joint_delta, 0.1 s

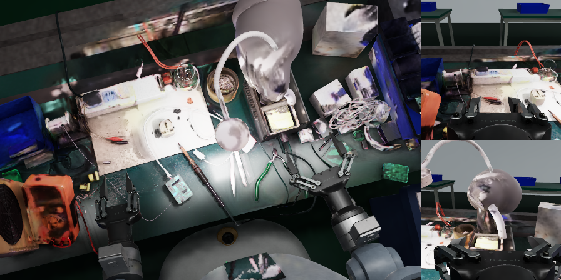R joints -123 80 35 135 7 7 -3, 309 -209 162, 96 13 -23, 14 -99 2, 103. L joints 63 -15 36 -139 -48 -14 -64, 336 220 119, 88 -3 -47, -3 -100 -1, 47. Camera 183 39 1108, 19 -5 -98, -24 -97 0

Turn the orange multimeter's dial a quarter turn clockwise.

L525588510483497425535492
